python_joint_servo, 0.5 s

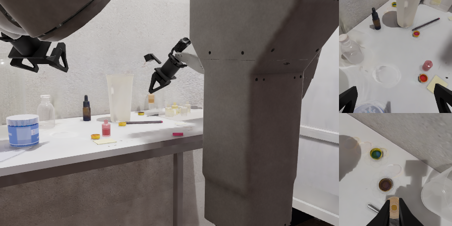R joints 1 8 4 104 48 -50 56, 570 -57 99, 55 38 -75, 58 -81 1, 10. L joints -41 41 31 -121 17 24 59, 360 380 202, 49 -62 -62, -79 -62 0, 89. Camera -575 623 245, 82 -55 -18, -55 -83 0
right.servo_j([0.020, 0.139, 0.073, 1.820, 0.844, -0.866, 0.969])
right.gripper.move(0.010)
left.servo_j([-0.712, 0.713, 0.539, -2.119, 0.296, 0.421, 1.038])
left.gripper.move(0.089)

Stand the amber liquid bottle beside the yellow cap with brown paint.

right.servo_j([0.025, 0.146, 0.067, 1.792, 0.817, -0.845, 0.938])
right.gripper.move(0.000)
